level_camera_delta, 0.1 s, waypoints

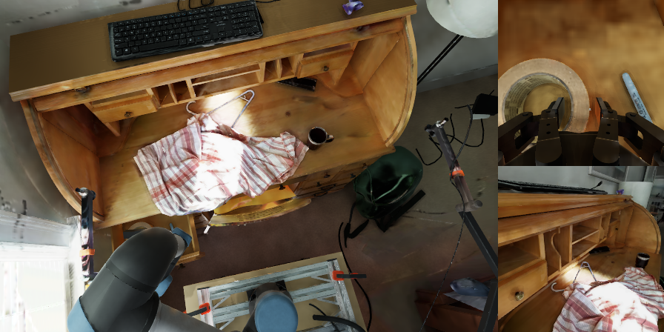R -412 1207 106, -2 90 43, 100 0 5, 38. Camera 1260, 0 94 33, 100 0 0

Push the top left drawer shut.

R502474494501499501501
